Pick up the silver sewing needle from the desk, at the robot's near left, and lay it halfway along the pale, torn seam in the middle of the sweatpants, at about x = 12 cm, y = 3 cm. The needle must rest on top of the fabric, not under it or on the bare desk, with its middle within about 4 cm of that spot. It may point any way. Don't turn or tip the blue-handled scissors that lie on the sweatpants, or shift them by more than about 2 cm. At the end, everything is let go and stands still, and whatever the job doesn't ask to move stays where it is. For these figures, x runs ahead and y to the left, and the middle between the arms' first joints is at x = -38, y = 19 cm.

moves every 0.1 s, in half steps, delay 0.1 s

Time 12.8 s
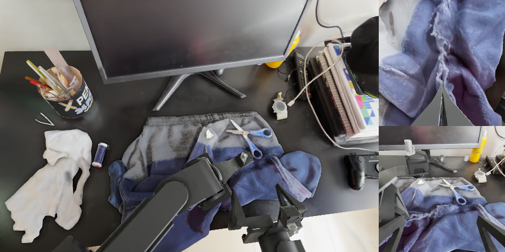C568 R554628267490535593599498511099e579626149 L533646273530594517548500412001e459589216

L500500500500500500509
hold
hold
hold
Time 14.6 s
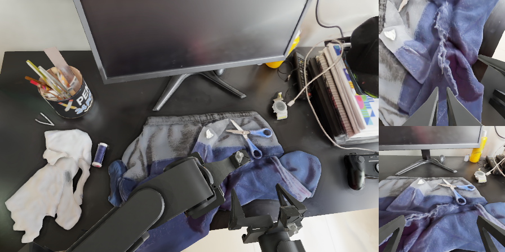C568 R554628267490535593599498511099e579626149 L526630269530594517548500412011e447588215

hold
hold
hold
hold
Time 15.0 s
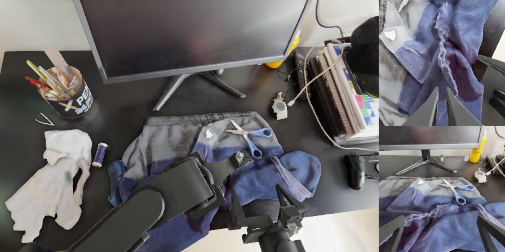C568 R554628267490535593599498511099e579626149 L526630269530594517548500412011e447588215

hold
hold
hold
hold
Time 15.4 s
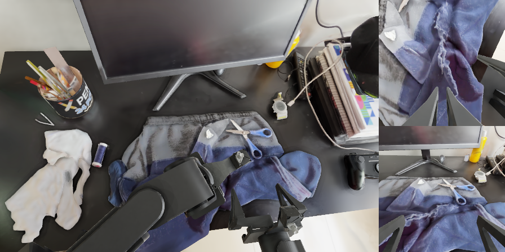C568 R554628267490535593599498511099e579626149 L526630269530594517548500412011e447588215

hold
hold
hold
hold
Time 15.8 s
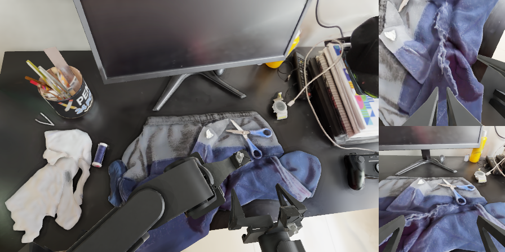C568 R554628267490535593599498511099e579626149 L526630269530594517548500412011e447588215

done
